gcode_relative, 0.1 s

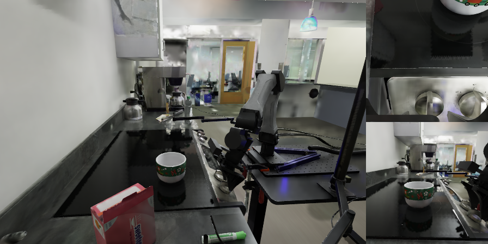R 276 230 14, 46 0 -89, 0 -100 0, 62. Camera 500 814 441, -7 -95 -29, -100 8 0

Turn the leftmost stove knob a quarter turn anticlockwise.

G91 G1 X0.0 Y0.0 Z0.0 A0.0 B0.0 C0.0 S60.6
